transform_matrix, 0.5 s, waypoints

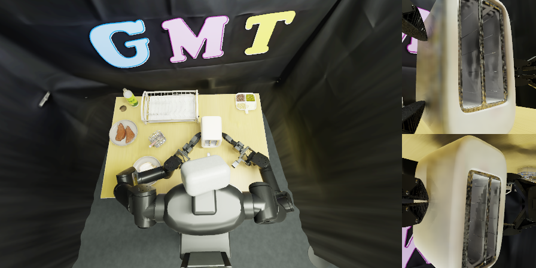R 435 -140 156, 67 74 6, -11 2 99, 2. L 443 1 160, 74 -66 9, 13 0 -99, 92. Camera 35 6 1287, 34 0 -94, -3 -100 -1
right matrix: -0.730 -0.111 0.674 0.435 0.677 0.017 0.736 -0.140 -0.094 0.994 0.063 0.156; gripper: 0.002
left matrix: -0.658 0.126 0.742 0.443 -0.748 0.002 -0.664 0.001 -0.085 -0.992 0.093 0.160; gripper: 0.092

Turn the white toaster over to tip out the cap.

right matrix: -0.749 0.206 0.630 0.418 0.642 -0.011 0.767 -0.149 0.166 0.978 -0.124 0.175; gripper: 0.004
left matrix: -0.683 -0.205 0.701 0.424 -0.713 -0.026 -0.701 -0.046 0.162 -0.978 -0.129 0.177
